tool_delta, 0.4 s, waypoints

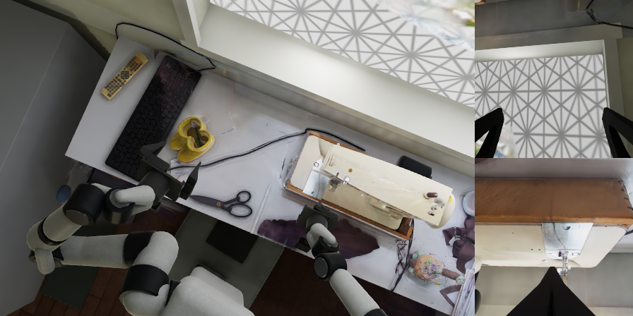R 250 1198 -35, 23 83 50, -91 1 41, 0. L -123 900 86, 42 62 66, -85 0 53, 89. Camera 1349, 1 100 9, 100 -1 0

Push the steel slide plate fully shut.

R497516539499505500500 L500500500500500500499
